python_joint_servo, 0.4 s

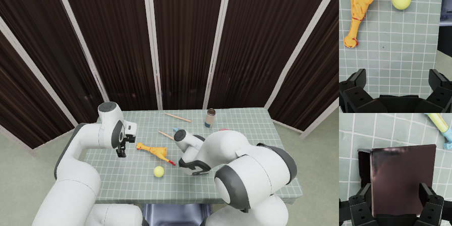R joints 19 -3 4 -155 -35 140 -1, 363 -156 108, 5 -38 -93, 13 -92 38, 61. L joints 0 -40 0 -153 0 112 45, 331 251 313, -1 1 -100, -100 -1 1, 85. Camera -116 -9 1147, 63 3 -77, 1 -100 -3
right.servo_j([0.331, -0.054, 0.069, -2.701, -0.603, 2.451, -0.020])
right.gripper.move(0.061)
left.servo_j([0.009, -0.697, -0.006, -2.673, 0.004, 1.963, 0.779])
left.gripper.move(0.085)

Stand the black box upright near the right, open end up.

right.servo_j([0.278, -0.131, 0.007, -2.743, -0.618, 2.461, -0.137])
right.gripper.move(0.053)
